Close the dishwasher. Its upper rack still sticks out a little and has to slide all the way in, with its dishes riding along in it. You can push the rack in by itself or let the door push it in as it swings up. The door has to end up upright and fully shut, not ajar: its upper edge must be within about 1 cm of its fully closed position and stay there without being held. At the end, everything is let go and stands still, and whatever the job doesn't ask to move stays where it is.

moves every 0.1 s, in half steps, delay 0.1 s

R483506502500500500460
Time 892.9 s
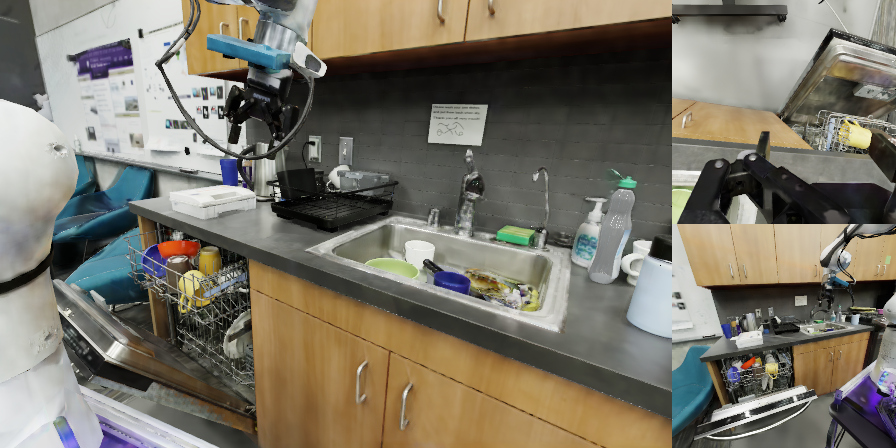C516 R460514407470595498414474544088e416427309

R466512504501500498460
R440522509502502497460
R419526513504504495460
R406528513506506495460
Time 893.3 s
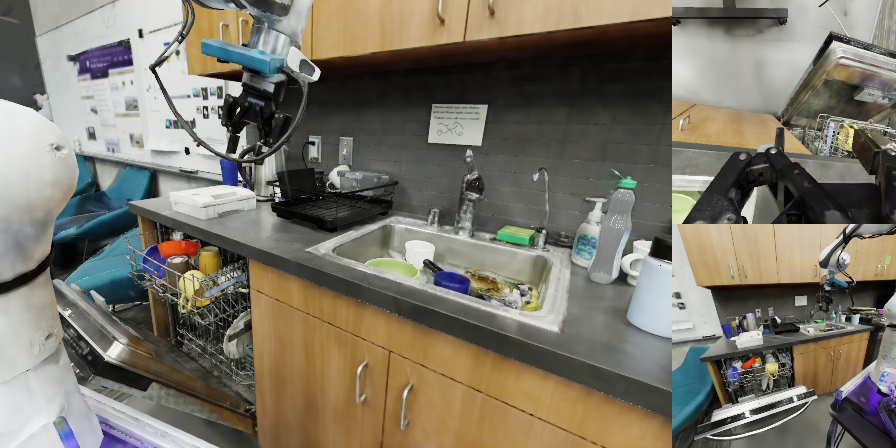C516 R456517407471596496413475543059e415427309

R400526511509506495460
R401526507509508495460
R404526507509508495466
R405528505509508495476
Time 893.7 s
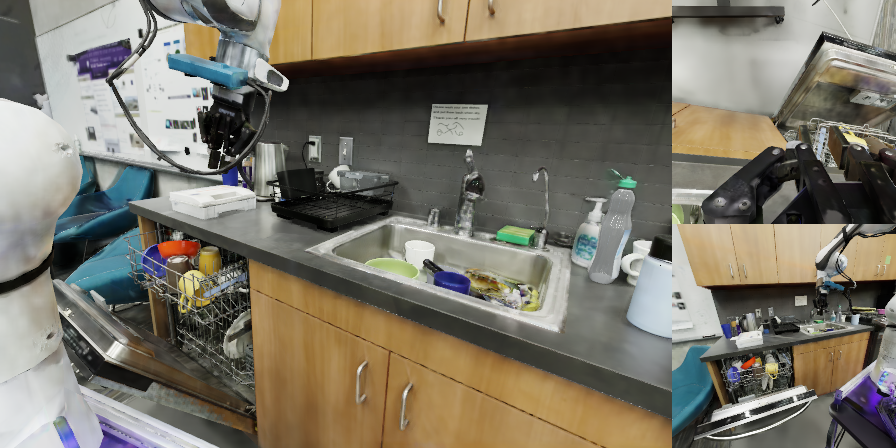C516 R442521409473596496413477543019e412427305

R404530507511508493486
R407530506511508493500
R407532506511508493500
R407532506511508493500
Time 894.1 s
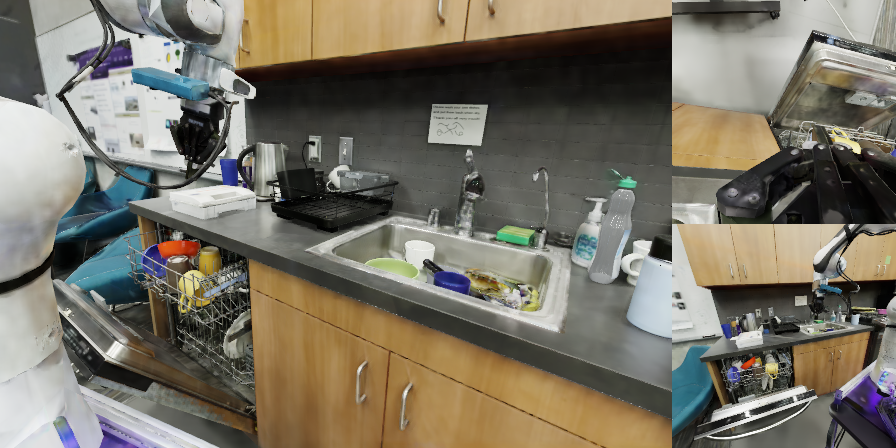C516 R428527411476597499412479544000e410428301

R410532506511510493500
R410532506511510493500
R410532506512510494500
R412532505512508494500
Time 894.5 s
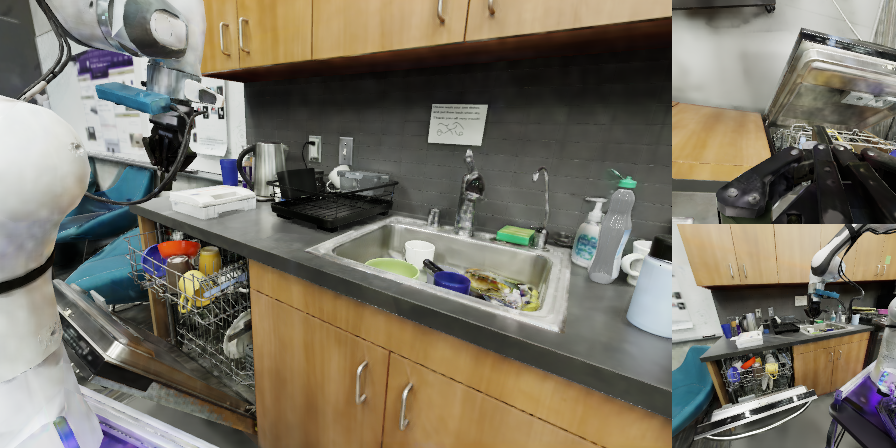C516 R415532412480598501413482545000e408429298

R412534505511508493500
R412536505511508493500
R414536507511510493500
R414540507509510495500
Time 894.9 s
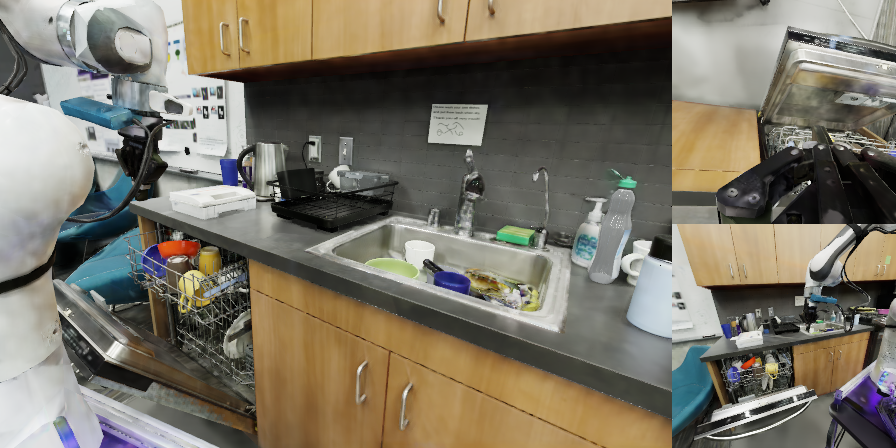C516 R401538413484599505413484546000e407429298

R414542510508508493500
R416544511508508493500
R415548512506508495500
R412550513506508495500
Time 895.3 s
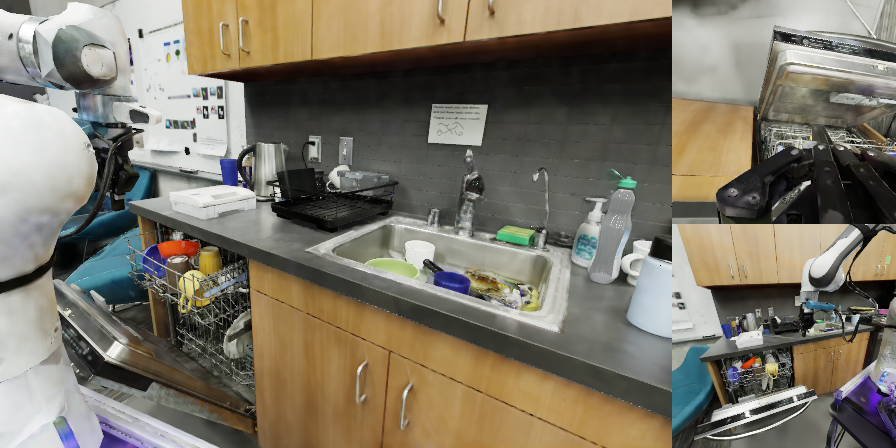C516 R389543413490599509413487548000e405429299

R415552512506508495500
R412554513506508495500
R413554514506508495500
R415554515506508495500
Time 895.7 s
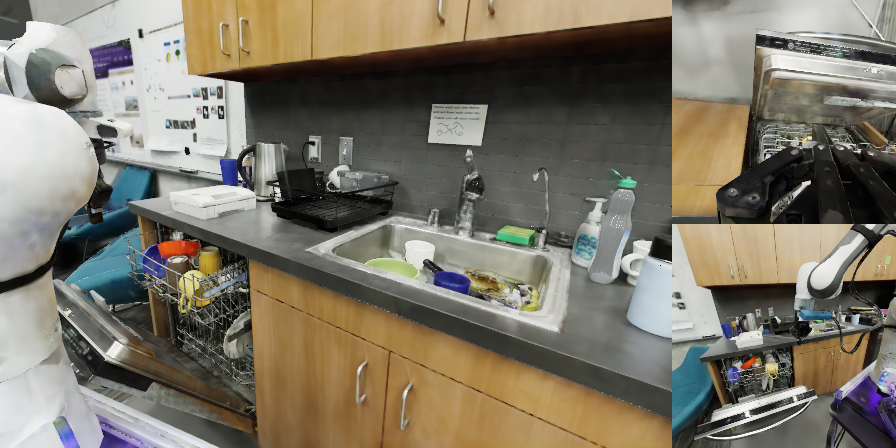C516 R376551414494599512414488550000e403428306

R418554518508506493500
R419554523506506492500
R420554524505506494500
R419556526504508495500
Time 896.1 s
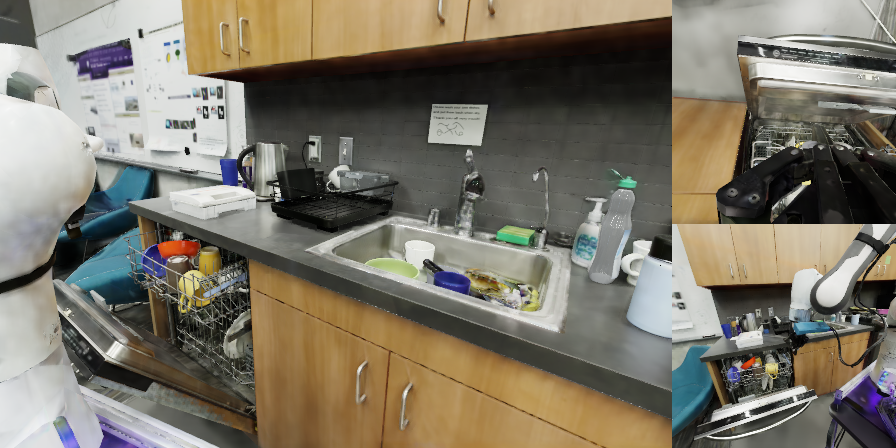C516 R365559413499599516414491551000e400428315

R416560526505508496500
R415560525504508498500
R416558521503506502500
R428544521499506507500
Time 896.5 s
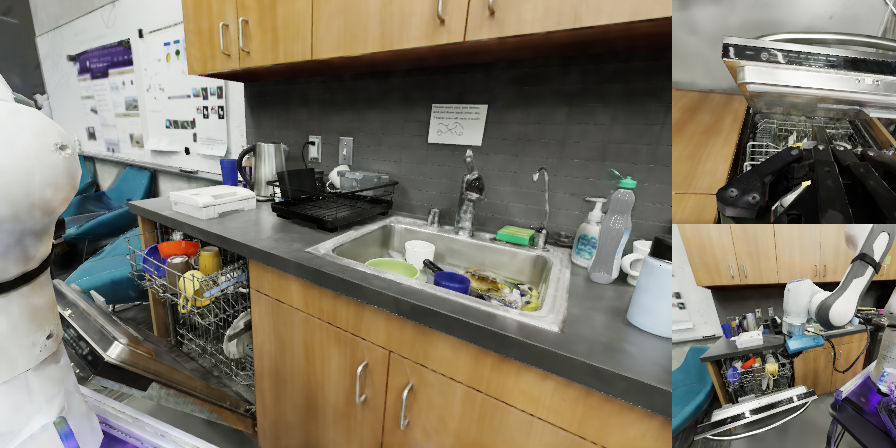C516 R355568415508598520415496552000e400428329

R427548522499508507500
R428552521500508503500
R427564519500508497500
R423574514499508494500
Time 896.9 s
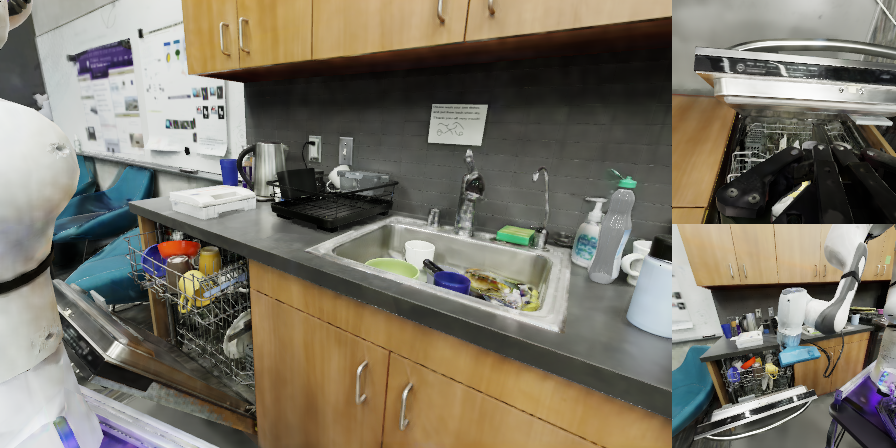C516 R345574416506597522416493553000e406432348

R423578514501508493500
R427582517501508493500
R430584519503508492500
R434584523503508492500
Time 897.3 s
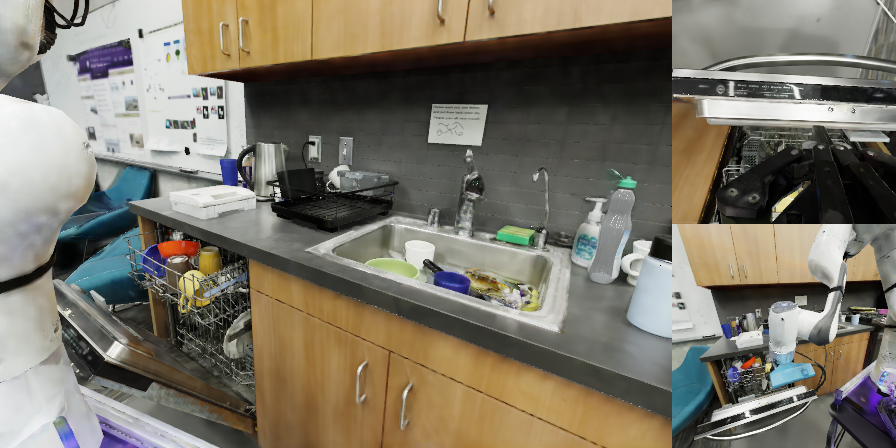C516 R335584416509597522417495555000e404440364

R437588522505506491500
R439590523506506492500
R442590523506506492500
R444592523506506492500
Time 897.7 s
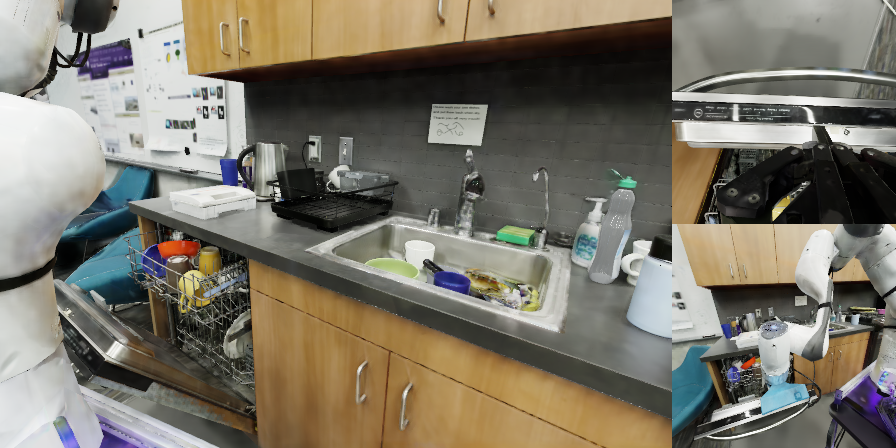C516 R327596416513597523418498557000e397451375

R447594522506506492500
R450594522508506493500
R454596523508506493500
R457598523508504493500
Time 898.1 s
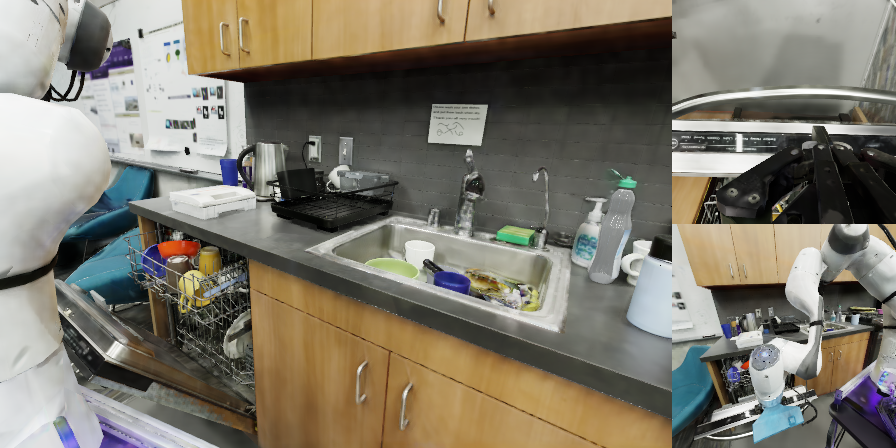C516 R320609416516596523419499559000e389462381

R459598524508504493500
R462600523508504493500
R466600521508504493500
R468600521508504493500
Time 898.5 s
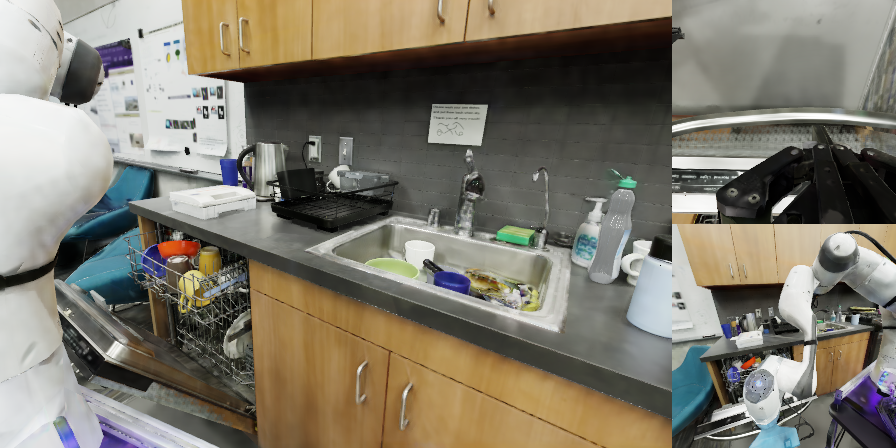C516 R315623416519595524420501560000e381474385

R473600522508502496500
R477596523507502498500
R482586524507502498500
R483572522506500499500
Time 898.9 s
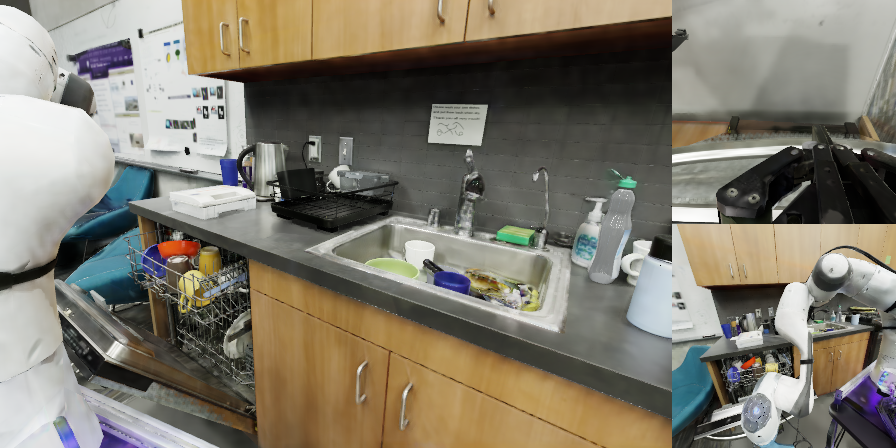C516 R312637417521595524420502560000e374486386

R484548521507500501500
R484538521506500502500
R485530519506500502500
R488528519506500502500
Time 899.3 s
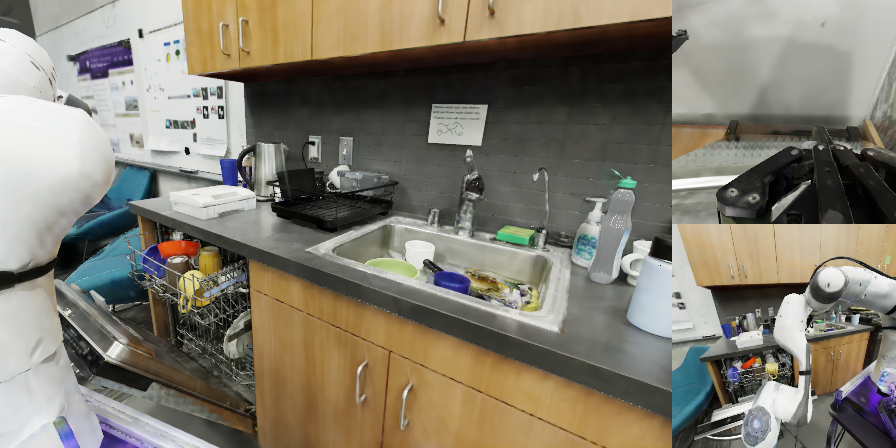C516 R311645417522594524420503561000e372494387

R489528517506500502500
R489526514
R489524514
R489524514
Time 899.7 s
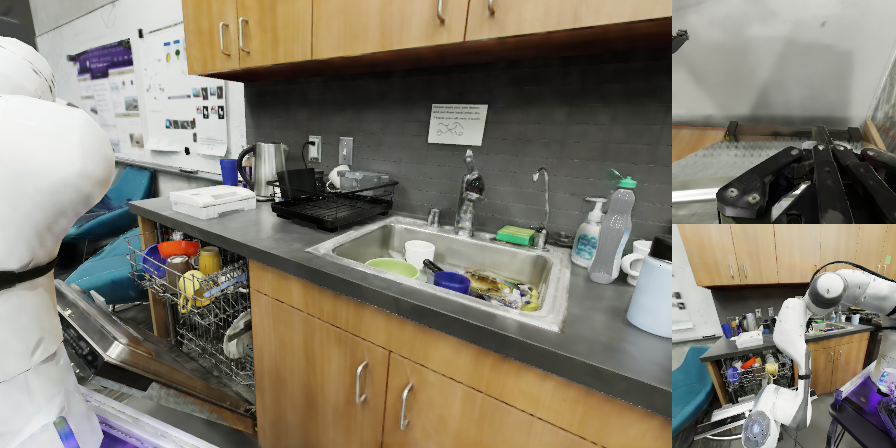C516 R311649418522594525421503561000e371497387

R489522514
R489520514
R489514514
R487508513505498504500
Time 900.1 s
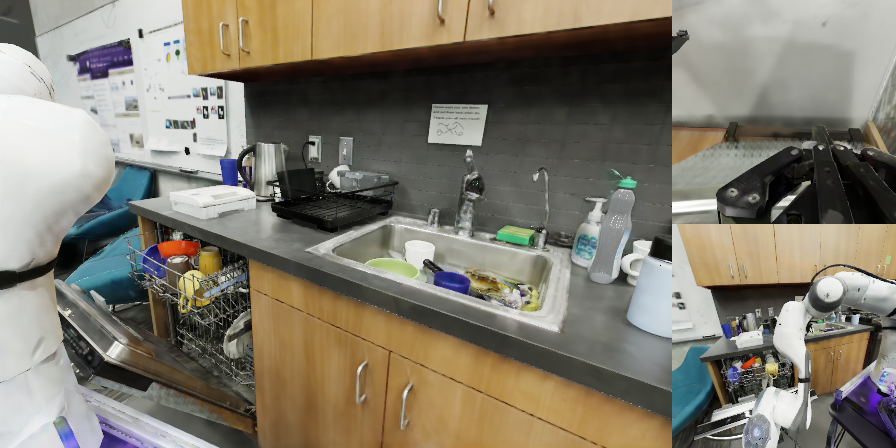C516 R311651418523594525421503561000e370499387

R489504511505498504500
R489504511505498504500
R493502509
R495502506
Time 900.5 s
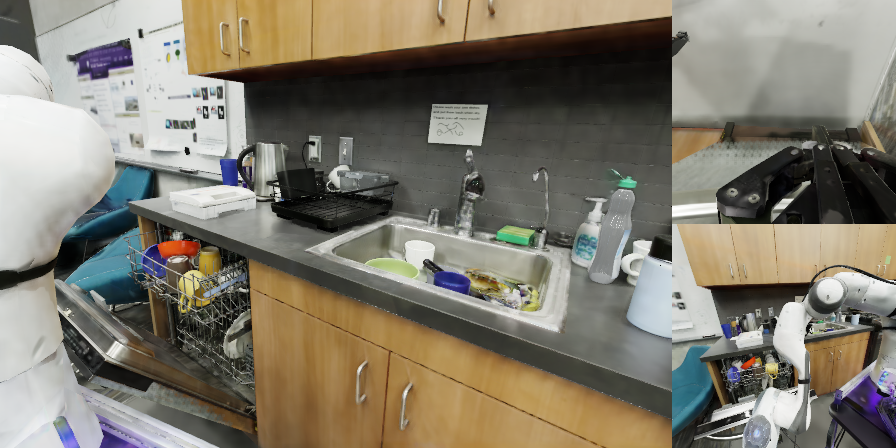C516 R310652419522594526420502560000e370500386

R498502503
hold
hold
hold
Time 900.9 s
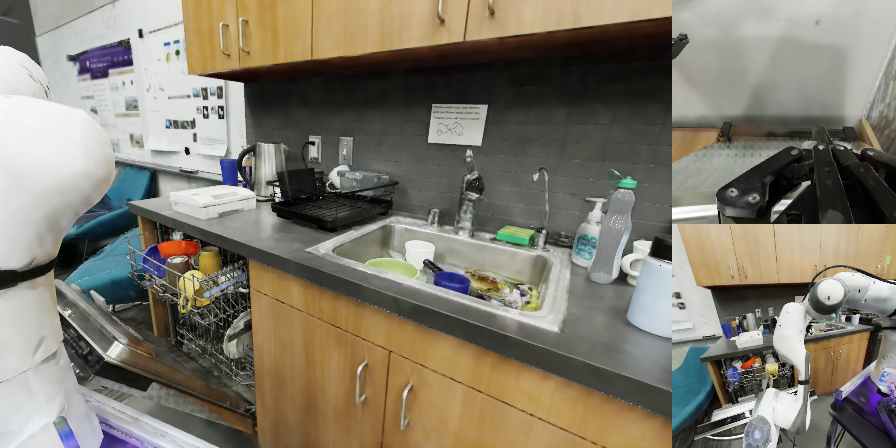C516 R310652419521594527420501560000e369501386

hold
R510496510
R518494522
R527490534
R534486541
R537474547
R542462547
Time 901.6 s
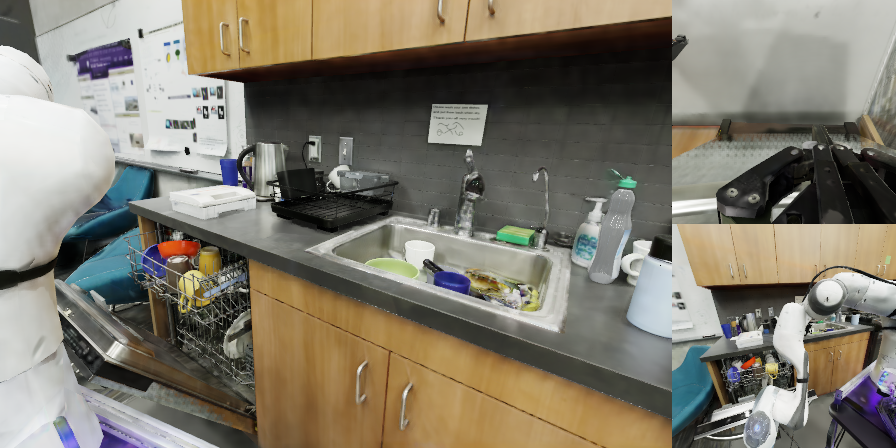C516 R313652424521594528421500561000e371500387

R544442551
R548428550
R558416555
R566408559
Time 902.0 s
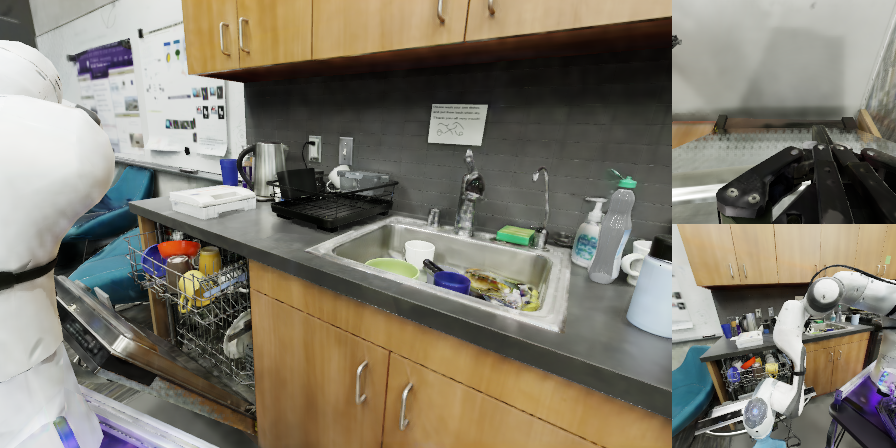C516 R316648431520594528421498561000e374498389

R572408558496498495500
R576412556494500495500
R575418553494500495500
R575422550494500495500
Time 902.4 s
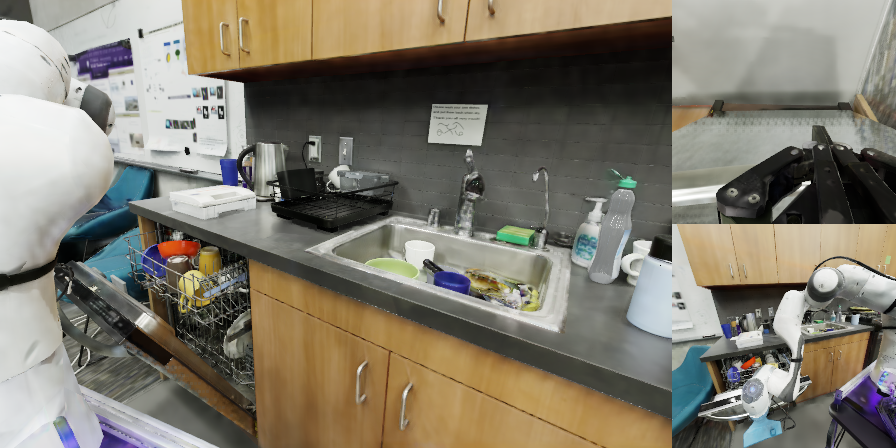C516 R322638442520593530421497561000e380490391

R574426548492500497500
R573430543492500497500
R572434541492498497500
R569436538491498498500
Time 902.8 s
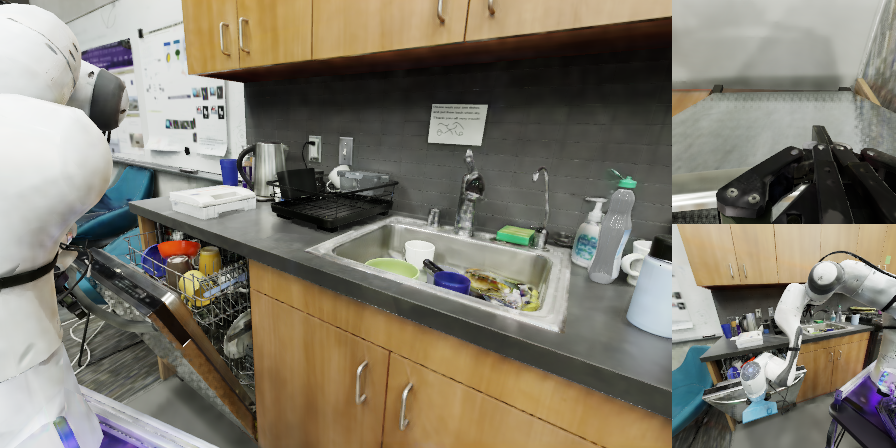C516 R330630452520593530421497561000e386484392

R573436543492498497500
R576434549492500497500
R580434554494500495500
R580436554492500497500
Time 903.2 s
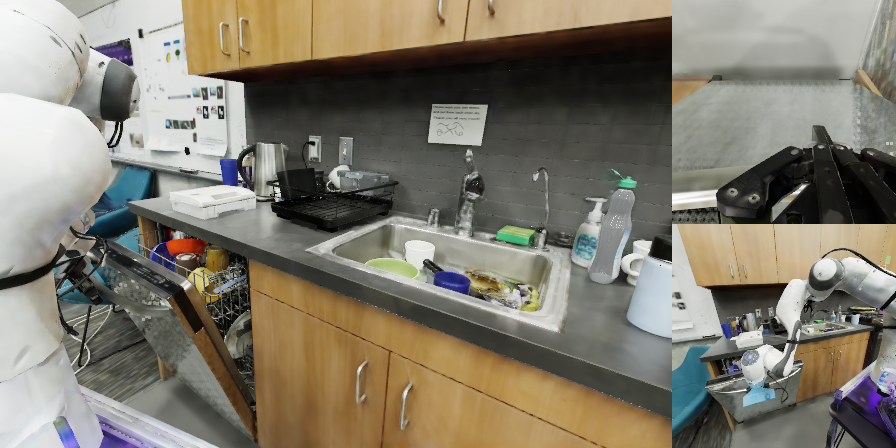C516 R337623461520593530420497560000e391481392

R577440554492500497500
R574446555492500497500
R568450555492500497500
R564454557494498498500
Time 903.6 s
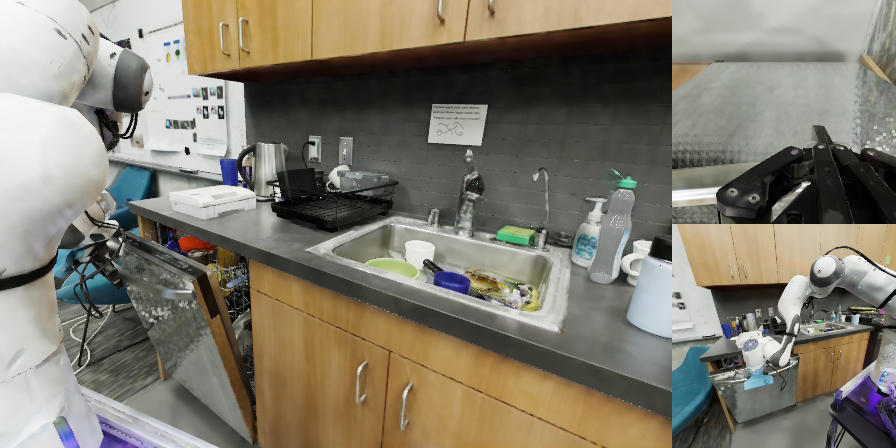C516 R346616471520593530421498561000e397477393

R563458556494498498500
R562462558493498499500
R558466552493500499500
R552472548493500499500
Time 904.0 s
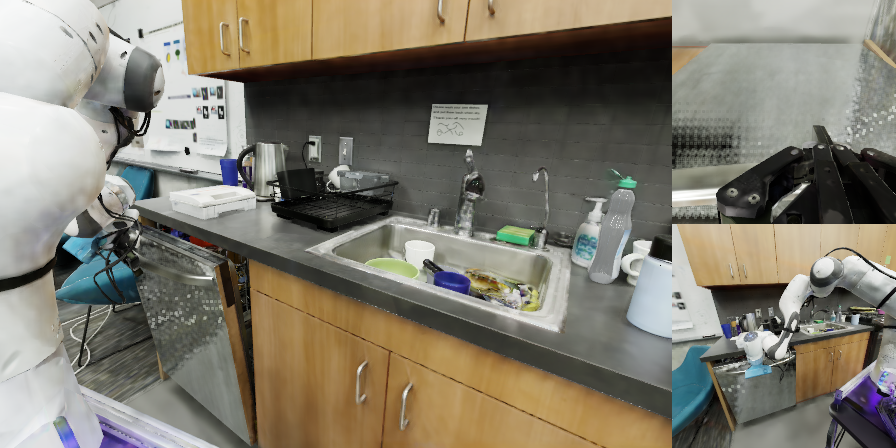C516 R355611482521593530421498561000e402477394

R542480537491498498500
R534486529491498498500
R527494521491500498500
R523498516491500498500
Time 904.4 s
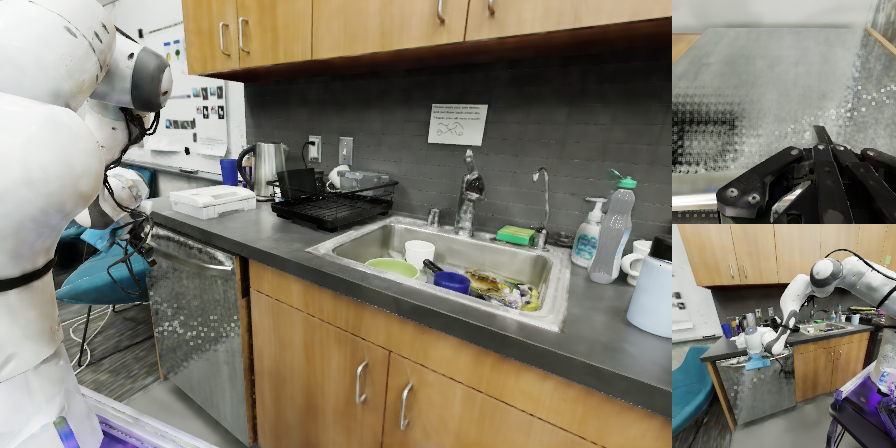C516 R361607490521593531420498561000e405477394

R523502510491500498500
R521502506491500498500
R521504506491500498500
R521502506491500498500
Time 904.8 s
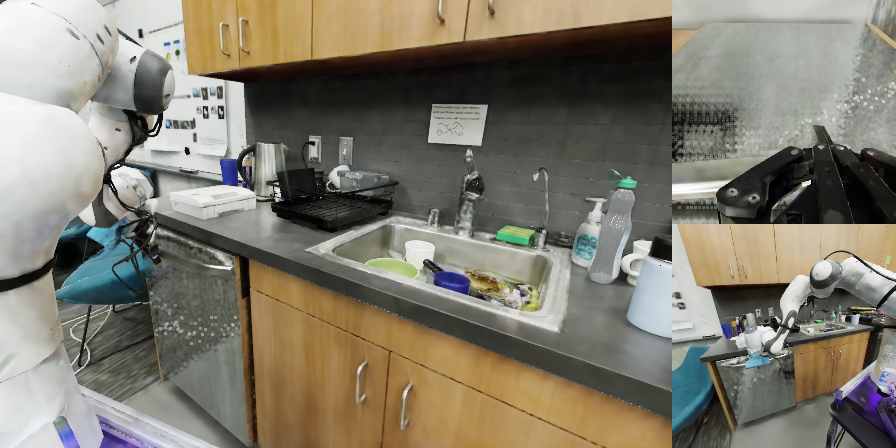C516 R363607492520593531420498560000e405478395

R524502511491500498500
R526500512491500498500
R526498512491502498500
R525496510494502498500
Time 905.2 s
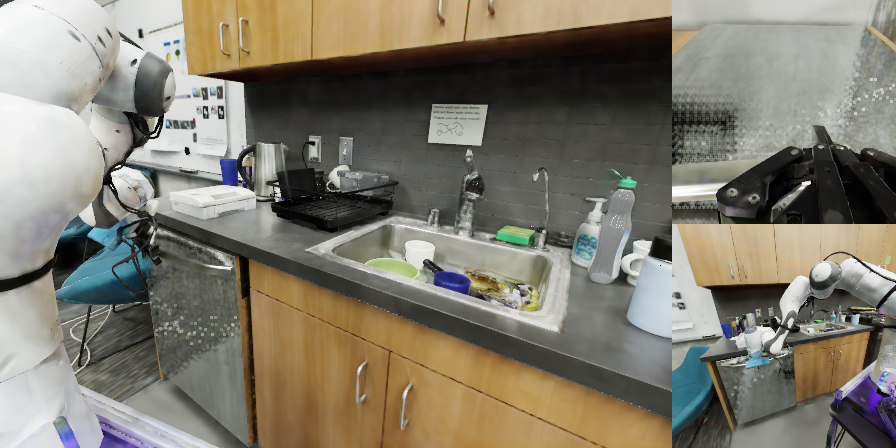C516 R363607493520593530420498560000e405479395

R525494510494502498500
R525494510494502498500
R525494510494502498500
R525494510495502496500
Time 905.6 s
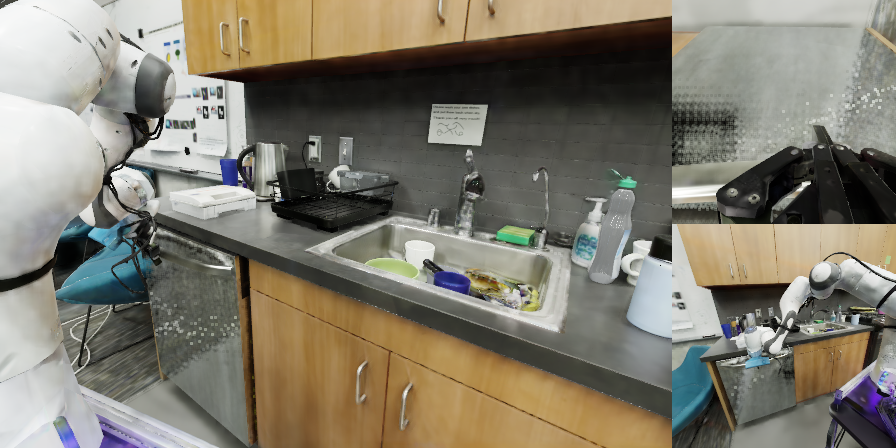C516 R363608493519594529420498560000e405479395

R525494510495500496500
R525494510495500496500
R512488491495502496500
R496482472
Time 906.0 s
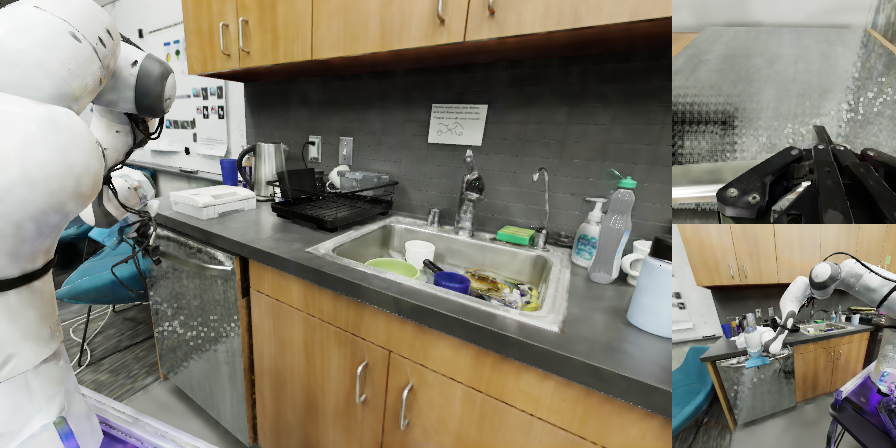C516 R363608493519594529420498560000e405479395

R481460450495502496540
R463438426495502496540
R456418410495502496540
R459406400495504494540
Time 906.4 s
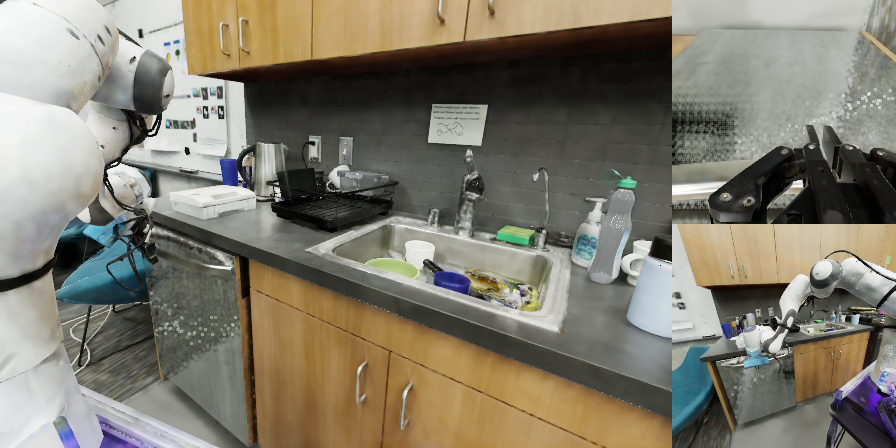C516 R359604491518594529420497559017e405476394

R473410404495504494540
R486420411493504492540
R500442424493504492540
R507458435493504492537
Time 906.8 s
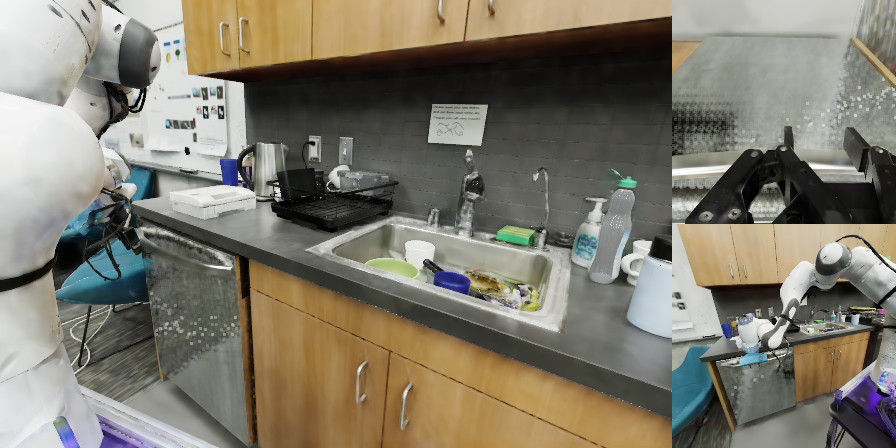C516 R351593483518594530419497559055e403467389

R512476446494504495527
R514486453494504495518
R513492457494504495508
R512492461494504495500
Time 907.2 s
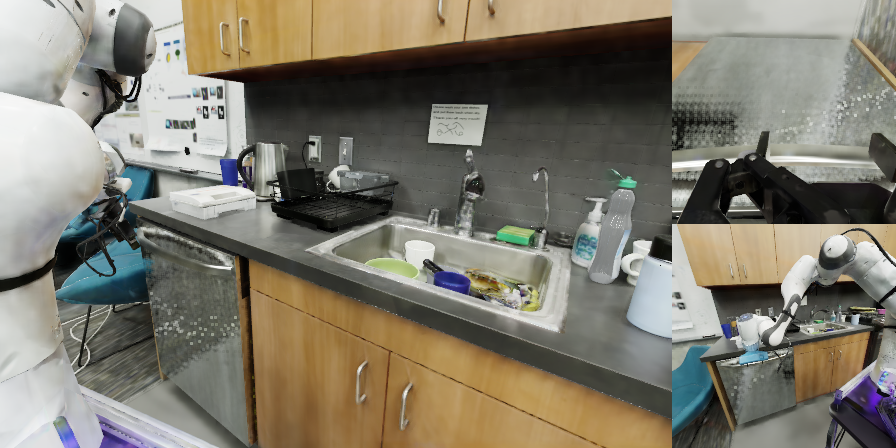C516 R351590481519594530419498559088e403463387

R511492463494504495500
R513490464495504496500
R509490469495502496500
R506490476
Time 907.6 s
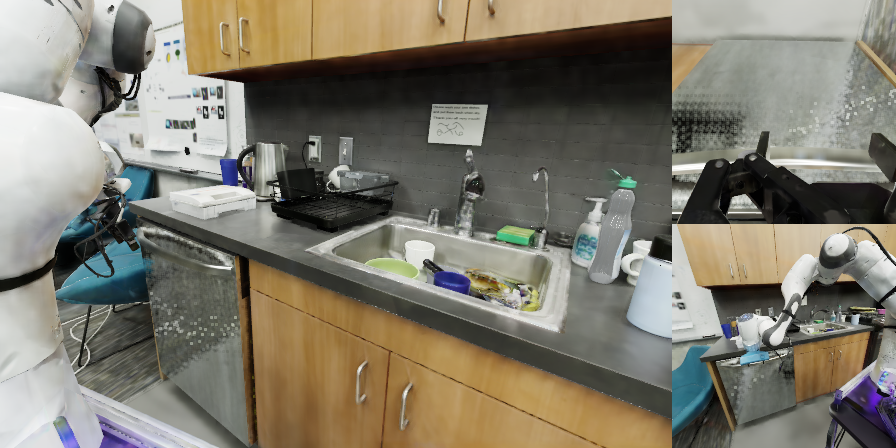C516 R352590478520594528420499560088e403462386

R503494487
R501498496
hold
R500504503
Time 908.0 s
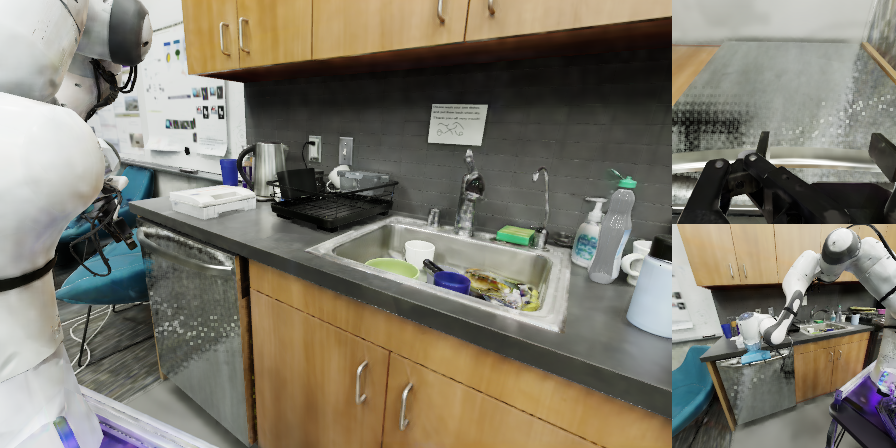C516 R353588476521594527420501560088e403460384

R499504504
R499504504
R499504504
R499504504
R498504503
R496504505
R495504504
R495504504
R495504504
R495504504
R496504505
R496502505
R496500505
R496500505
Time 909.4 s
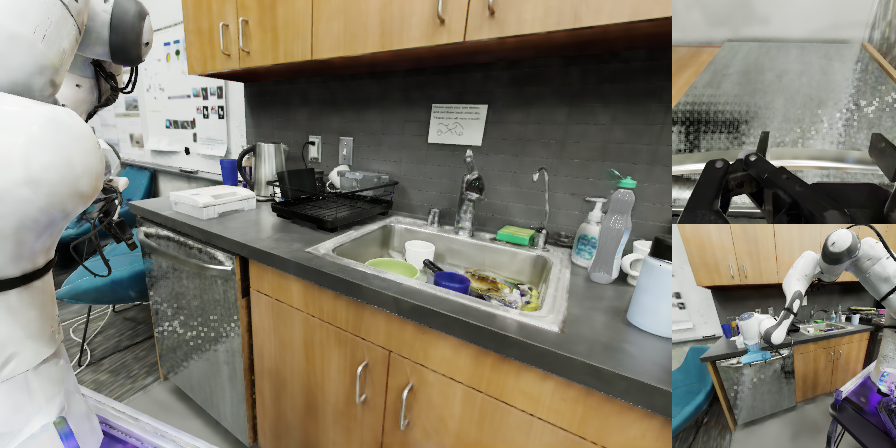C516 R353589476521594526420501560088e403460385

R498500503
hold
hold
hold
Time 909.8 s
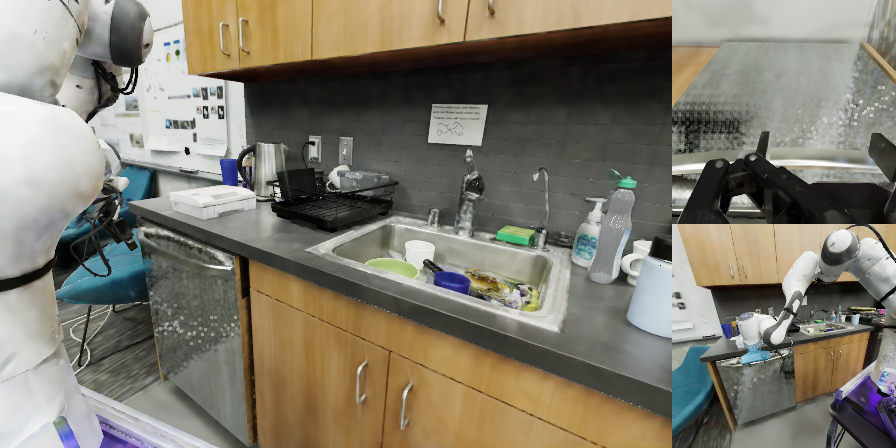C516 R353589476521594527420501561088e403461385

hold
hold
hold
hold
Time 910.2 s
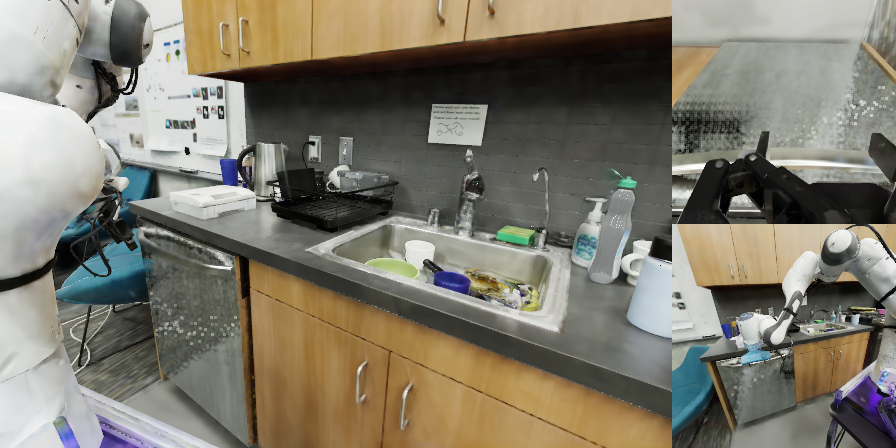C516 R353589476521594527420501561088e403461385

hold
hold
hold
hold
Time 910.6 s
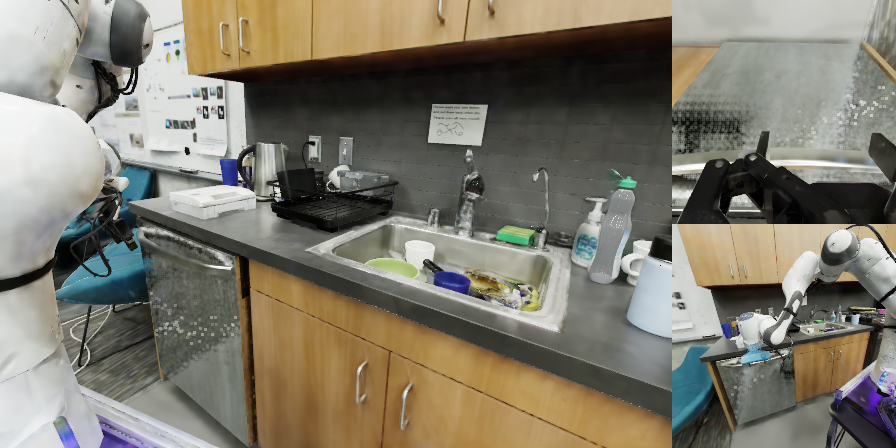C516 R353589476521594527420501561088e403461385

hold
hold
hold
hold
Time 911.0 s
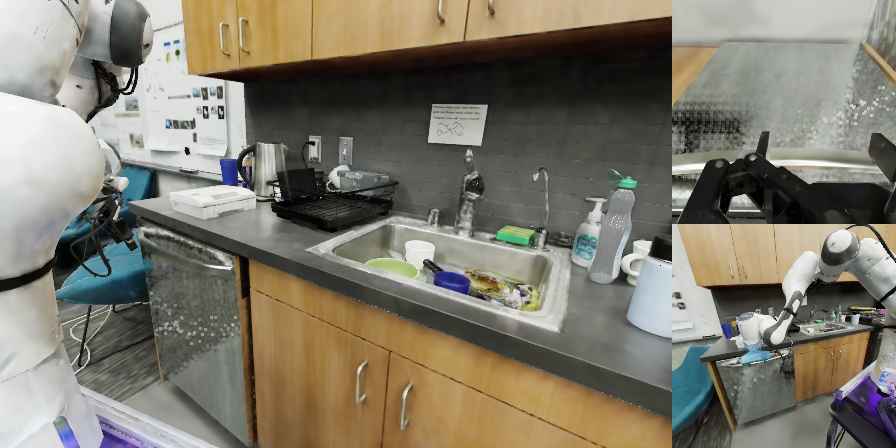C516 R352589476521594527420501560088e403461385

done
